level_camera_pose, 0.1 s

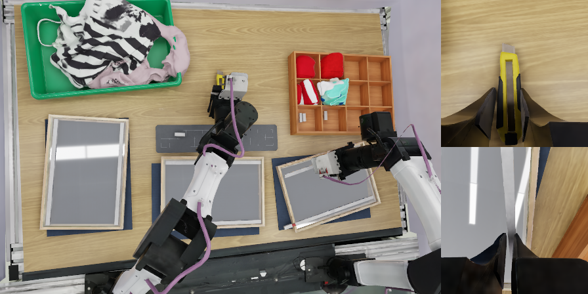R 477 821 20, -32 94 -12, -29 2 96, 9. L 155 837 214, 3 47 88, 100 -1 -3, 28. Camera 864, 18 98 7, 98 -18 0
R619705255468594488471502596009 L539709303503547588600499497028

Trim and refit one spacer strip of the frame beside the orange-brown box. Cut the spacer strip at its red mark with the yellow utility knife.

R620702255468594491473500596000 L538710305501542591600500499000
